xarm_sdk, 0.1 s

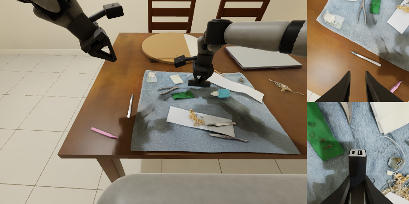R 561 -126 45, 0 0 -100, 99 -12 0, 19. L 483 188 203, 21 -48 -85, -91 -41 0, 20. Base. Camera 62 58 440, 69 0 -72, 1 -100 0
right.set_servo_cartesian([561.5, -125.7, 44.7, 179.7, 0.3, 82.9])
right.set_gripper_position(175)
left.set_servo_cartesian([483.0, 187.8, 203.0, 179.8, -31.4, -65.7])
left.set_gripper_position(191)
base.move(0.0, 0.0, 0.0)

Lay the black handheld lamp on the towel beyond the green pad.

right.set_servo_cartesian([561.6, -123.9, 39.6, 179.7, -0.8, 82.9])
right.set_gripper_position(0)
left.set_servo_cartesian([483.2, 187.8, 203.2, 179.9, -31.4, -65.6])
left.set_gripper_position(198)
base.move(-0.3, 0.0, 0.0)
